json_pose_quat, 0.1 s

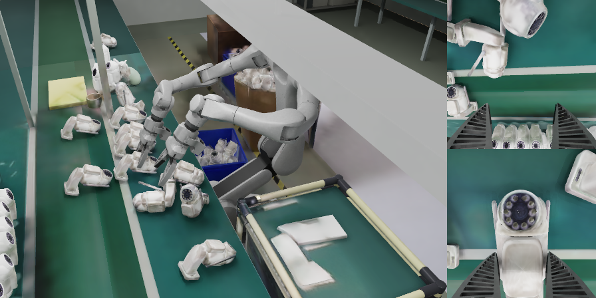R 441 -172 87, 46 -2 -89, 1 100 -2, 79. L 406 207 270, 55 -8 -83, 7 100 -5, 103. Base. Camera 614 1498 1268, -29 -77 -56, -94 35 0
{"right": {"position": [0.441, -0.172, 0.087], "rotation": [0.236, 0.003, 0.972, -0.010], "gripper": 0.079}, "left": {"position": [0.406, 0.207, 0.270], "rotation": [0.289, 0.027, 0.956, -0.034], "gripper": 0.103}, "base": [0.000, 0.000, 0.000]}

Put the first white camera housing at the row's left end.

{"right": {"position": [0.441, -0.172, 0.085], "rotation": [0.235, 0.003, 0.972, -0.009], "gripper": 0.039}, "left": {"gripper": 0.105}}
